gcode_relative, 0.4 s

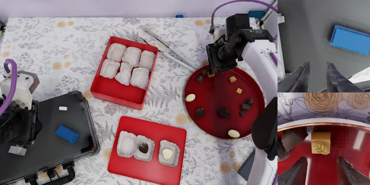R 488 -309 44, 27 6 -96, 17 -99 -1, 34. L 259 256 229, 51 -13 -85, -25 -97 -1, 17. Camera 146 -1 755, 34 -2 -94, -3 -100 1

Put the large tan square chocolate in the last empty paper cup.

T1 G91 G1 X-0.2 Y-0.5 Z-11.9 A0.0 B0.0 C0.0 S33.0
T2 G91 G1 X0.0 Y0.0 Z0.0 A0.0 B0.0 C0.0 S17.4
